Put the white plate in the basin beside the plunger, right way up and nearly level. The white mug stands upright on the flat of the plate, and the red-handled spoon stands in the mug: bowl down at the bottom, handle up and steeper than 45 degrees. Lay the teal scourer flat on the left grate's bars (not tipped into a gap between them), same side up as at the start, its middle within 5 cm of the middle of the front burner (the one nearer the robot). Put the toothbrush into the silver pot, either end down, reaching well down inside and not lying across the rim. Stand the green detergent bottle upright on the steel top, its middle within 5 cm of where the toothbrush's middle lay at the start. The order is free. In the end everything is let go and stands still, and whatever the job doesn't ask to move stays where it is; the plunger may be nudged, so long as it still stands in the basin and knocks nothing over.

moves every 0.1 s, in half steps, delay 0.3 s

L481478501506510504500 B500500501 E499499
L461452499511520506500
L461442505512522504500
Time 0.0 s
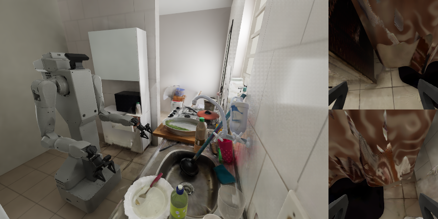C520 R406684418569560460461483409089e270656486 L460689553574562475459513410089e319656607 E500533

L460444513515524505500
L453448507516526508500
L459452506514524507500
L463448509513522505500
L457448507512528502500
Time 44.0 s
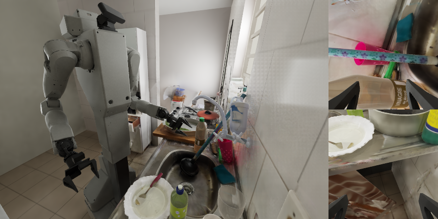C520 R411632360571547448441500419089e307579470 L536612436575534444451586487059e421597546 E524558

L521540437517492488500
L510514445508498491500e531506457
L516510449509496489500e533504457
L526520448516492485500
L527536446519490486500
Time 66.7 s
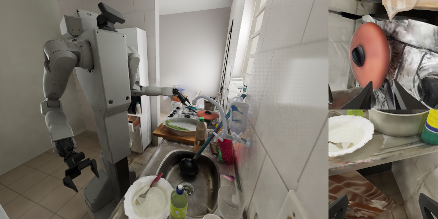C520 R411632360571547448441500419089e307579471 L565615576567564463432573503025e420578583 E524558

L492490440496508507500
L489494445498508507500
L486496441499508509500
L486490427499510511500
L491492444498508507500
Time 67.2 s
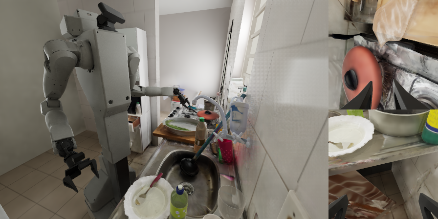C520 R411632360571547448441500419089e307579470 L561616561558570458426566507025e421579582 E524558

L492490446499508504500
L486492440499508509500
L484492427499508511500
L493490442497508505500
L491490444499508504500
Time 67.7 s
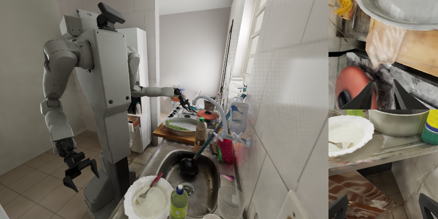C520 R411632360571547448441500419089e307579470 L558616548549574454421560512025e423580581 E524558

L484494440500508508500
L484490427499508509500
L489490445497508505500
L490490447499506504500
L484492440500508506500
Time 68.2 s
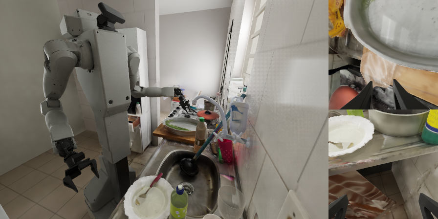C520 R411632360571547448441500419089e307579470 L554616533541577451418554516025e425581580 E524558

L483490430500508506500
L489490443499506502500
L489490449499506502500
L482494441499508504500e518498499
L481494431500508506500
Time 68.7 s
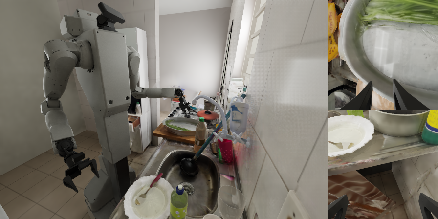C520 R411632360571547448441500419089e307579470 L550616517533578447416549521025e429583578 E524558

L488490445499506502500
L489488451499506502500
L483492443501506504500
L482492432501506504500
L485490444498506501500
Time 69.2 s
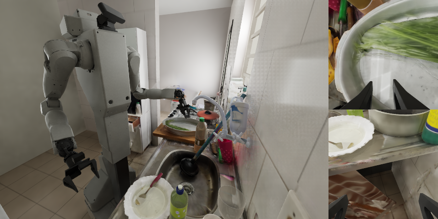C520 R411632360571547448441500419089e307579470 L546615503526579444415546526025e432584576 E524558

L489488451498506501500
L483492443499506502500
L479492431499506504500
L483490445499506502500e520500492
L489488451500504500500e521498494
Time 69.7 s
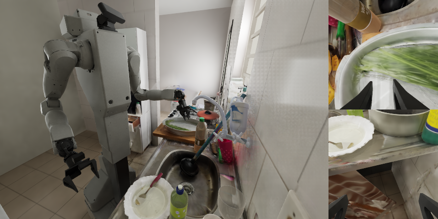C520 R411632360571547448441500419089e307579470 L542615490521580444415544529025e436586573 E524558

L485490444500506500500
L480492433500506500500
L483488445
L487488450498504501500
L483492443499504502500
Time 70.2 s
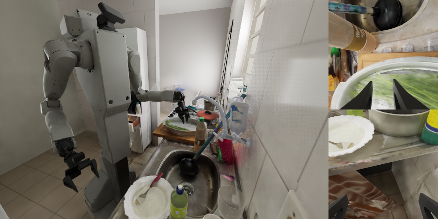C520 R411632360571547448441500419089e307579470 L536615476516581443415541534025e440588569 E524558

L479494431499506502500
L483492445499506502500
L487490452498504501500e521504481
L483494443499504502500
L477496432499506502500
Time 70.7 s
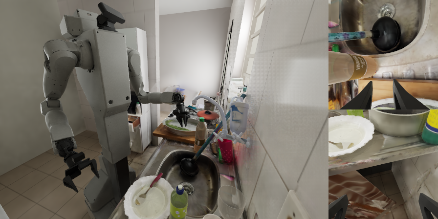C520 R411632360571547448441500419089e307579470 L530614460511580441417540538025e444591563 E524558

L486492448
L489492451499504502500
L478500442500506506500
L475502430500508508500
L481494443500506506500
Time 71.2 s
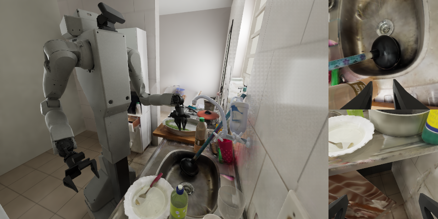C520 R411632360571547448441500419089e307579470 L526614447507580440418539542025e449593556 E524558

L486494448500504506500
L481500443500506508500
L475506432502508512500e530504453
L477498444498508509500e523500466
L485498450498506509500
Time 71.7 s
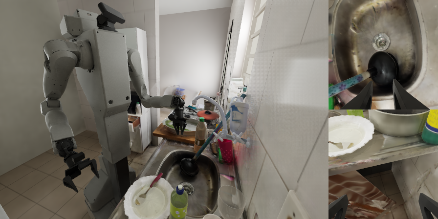C520 R411632360571547448441500419089e307579470 L520615434499581441418533547025e454596547 E524558

L483504445500506513500
L471514432501510518500
L475502445500508513500
L482498447500508513500
L474506441501510518500
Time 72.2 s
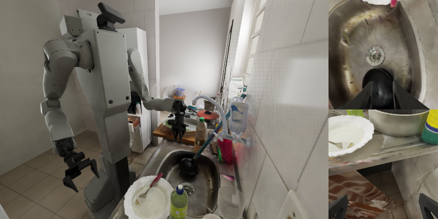C520 R411632360571547448441500419089e307579471 L514619420486581443418523553025e458597537 E524558

L474516437502510520500
L477502444500508515500e528492460
L478500454499506511500e527490471
L490504467501506510500
L495508470502504508500
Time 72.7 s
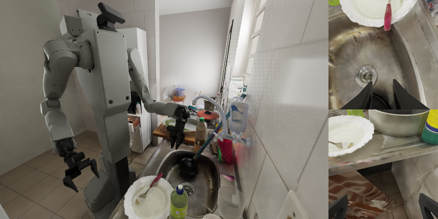C520 R411632360571547448441500419089e307579470 L508622407470579446420511560025e462598524 E524558

L493502471500504508500
L488496474498504507500
L487498477500504506500e520490490
L488502483502502506500e522488496
L496500487501502504500
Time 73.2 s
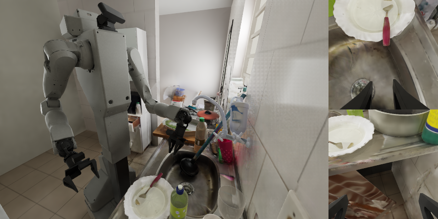C520 R411632360571547448441500419089e307579470 L505624399462576448422504563025e466597517 E524558

L505498488
L502498487499502502500
L499498490
L498496492e513492500
L497496497e512492505
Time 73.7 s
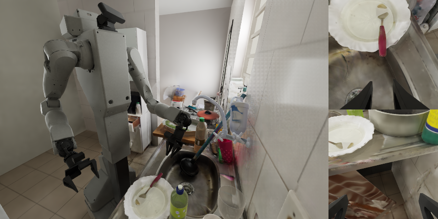C520 R411632360571547448441500419089e307579470 L501625395457575450425500566025e469596515 E524558

L502496499
L504496501
L504496499
hold
L502496499
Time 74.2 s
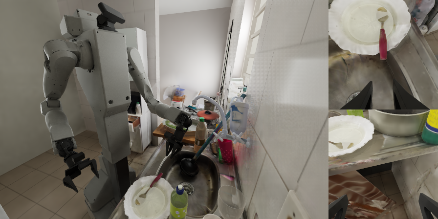C520 R411632360571547448441500419089e307579470 L500625394455574450425500567025e470595514 E524558

L502496499
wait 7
L486520488501498502506
L474546477501498502506
L463558469
L454550466
L462540470
L472534477
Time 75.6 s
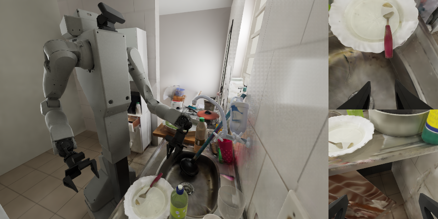C520 R411632360571547448441500419089e307579470 L501630392457574449424501565030e469596513 E524558

L476526482
L478520484
L481514485
L483512486
L484510488
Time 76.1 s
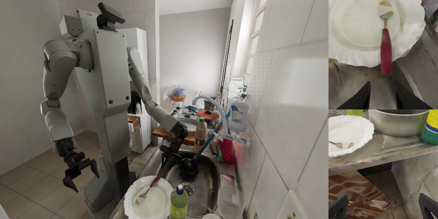C520 R411632360571547448441500419089e307579470 L495639386456574449424500565030e465597508 E524558

L486510490
L484510490
L486508490
L486506490
L489502493
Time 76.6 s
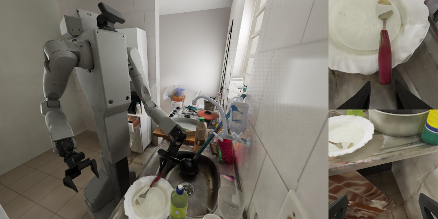C520 R411632360571547448441500419089e307579470 L492643384456574449424500565030e463597506 E524558

L492498494
L494496495
L494494495
L494496495
L494494495
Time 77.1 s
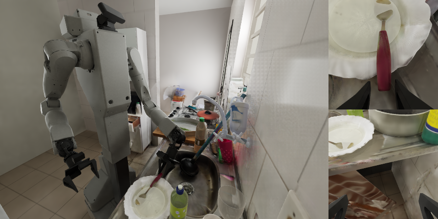C520 R411632360571547448441500419089e307579470 L491645383456574449424499565030e463597505 E524558

L495494497
L498496499
hold
hold
L498496501
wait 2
R500496500501500498460 L500498500502500499469
R500496500499500498460 L500498500502500499469
R501498502500500500460 L500496500500500500482
R498498501500500500469 L500496500500500500485
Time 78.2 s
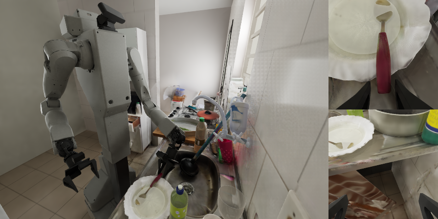C520 R411632360571547448441500419083e307579470 L490645383456574449424499565024e462597505 E524558

R498498501500500500485 L500496500500500500485
L500498500500500500485
hold
hold
L500496500
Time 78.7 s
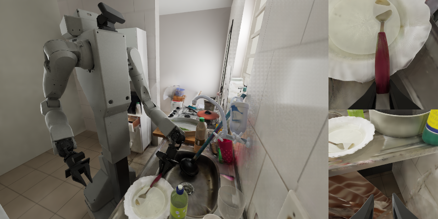C520 R411632360571547448441500419023e307579470 L490645383456574449424500565015e462597505 E524558

L500466500
L500436500
L502432499
L515438516495498497490
Re514500510 L524440532495496497490
Re517502514 L524442539496496499490
R509494503493496504500 L530456549495494497490
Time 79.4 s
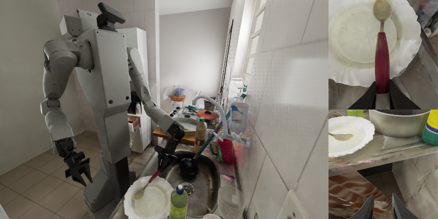C520 R411632360571547448441500419023e307579471 L489635381456574449425501566015e463597506 E524558

R518492505484490509500 L530462556494492495490
R522490504479486513500 L532464563493492496490
R513492500488490508500 L520480544
R511490501488492508500 L522480544498496499490
R518488503482490510500e500500494 L528470550495494497490
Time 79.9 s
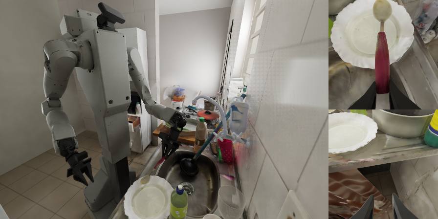C520 R412632361571547448444492417023e307579471 L495622391460572443422506562015e464597515 E524558

R522488504478486511500e498500488 L530458558491492497490
R517490501487490506500 L527478546495494497490
R516490499488490508500 L522482545497496497490e506490546
R519490500483488512500 L525472549495494497490e506488553
R521486500479488513500 L530458558491492497490
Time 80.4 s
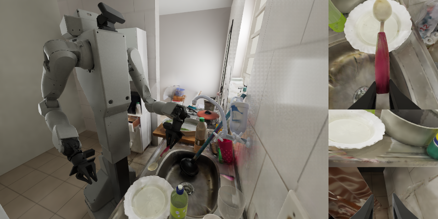C520 R416632363572546448453477415023e305579468 L502615402465569437419511557015e464597526 E524558

R515490502487492506500 L529478546496494495490
R515490500487492506500 L522480544496496495490
R518490503482488510500 L519472549494494495490
R524490503479486513500 L526460559493492496490
R515490500488490508500e503502489 L524480545497494497490
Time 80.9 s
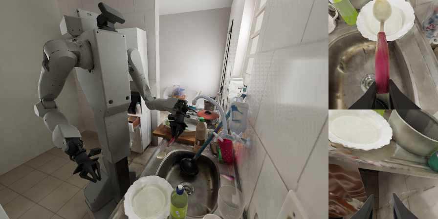C520 R419632364572546448463463415023e303579464 L509609413470567432416516552015e464596537 E524558

R516490497488492508500 L520482544499494496490
R520494502482490510500 L522472552498492492490
R525492505478488511500 L521464561496490493490
R515494502488490508500 L520480546500492494490
R512496498488492508500 L516482545500492494490
